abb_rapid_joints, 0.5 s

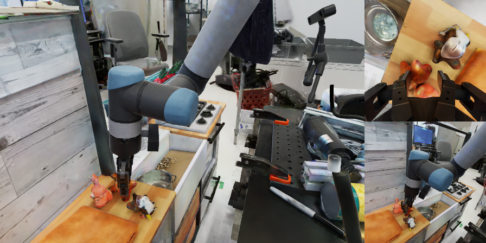R joints -177 -38 99 -157 -87 154, 639 184 163, 9 6 -99, -49 87 1, 44. Camera 312 572 587, 35 -82 -45, -92 -39 0
MoveAbsJ [-176.7,-37.9,98.8,-156.6,-86.7,154.4], vmax, fine, tool0;
g_MoveTo 43.8;

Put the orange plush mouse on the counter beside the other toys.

MoveAbsJ [-177.3,-48.0,102.1,-146.1,-89.2,173.5], vmax, fine, tool0;
g_MoveTo 44.0;
